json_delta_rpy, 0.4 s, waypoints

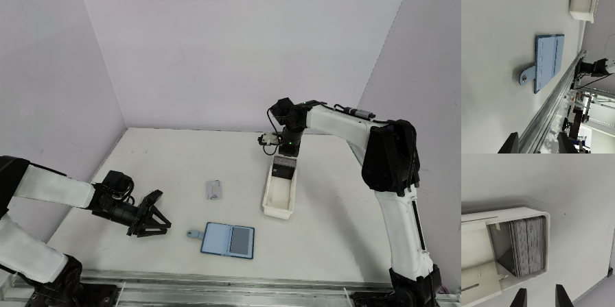R 472 -190 125, 43 -11 -90, 87 -23 44, 22. L 179 211 65, -6 -88 -47, -3 -47 88, 33. Camera -183 19 664, 76 0 -65, 2 -100 2

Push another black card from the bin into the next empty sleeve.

{"right": {"position": {"x": -1.2, "y": -0.1, "z": -9.4}, "rotation": {"roll": -0.4, "pitch": 1.2, "yaw": 0.0}, "grip": 0.24}, "left": {"position": {"x": 0.0, "y": 0.1, "z": -0.1}, "rotation": {"roll": 0.0, "pitch": -0.1, "yaw": -0.1}}}
